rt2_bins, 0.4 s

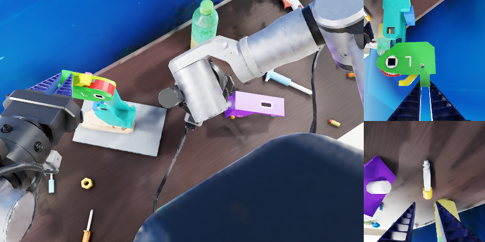R 410 -248 52, 24 -32 -92, 80 61 -1, 39. L 467 51 296, 62 -55 -56, 67 74 1, 16. Camera 136 6 878, 25 -15 -96, -52 -85 0

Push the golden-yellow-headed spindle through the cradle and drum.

0 131 127 124 127 125 132 160 128 128 128 128 128 128 255
